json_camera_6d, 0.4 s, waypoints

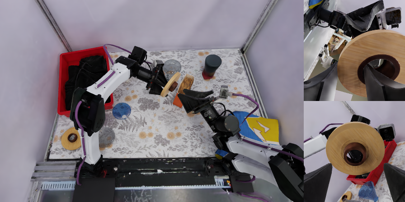R 132 -32 704, -57 -82 0, 39 -27 88, 86. L 65 -45 746, 92 39 7, 32 -61 -72, 41. Camera 892, -2 -48 -88
{"right": {"position": [0.132, -0.032, 0.704], "rotation": [0.726, -0.501, -0.471, 0.386, -0.271, 0.882], "gripper": 0.086}, "left": {"position": [0.065, -0.045, 0.746], "rotation": [0.238, -0.686, 0.688, 0.316, -0.615, -0.723], "gripper": 0.041}}

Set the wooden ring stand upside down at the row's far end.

{"right": {"position": [0.112, -0.042, 0.707], "rotation": [0.727, -0.499, -0.472, 0.390, -0.266, 0.881], "gripper": 0.071}, "left": {"position": [0.065, -0.046, 0.746], "rotation": [0.238, -0.685, 0.688, 0.316, -0.615, -0.722], "gripper": 0.000}}
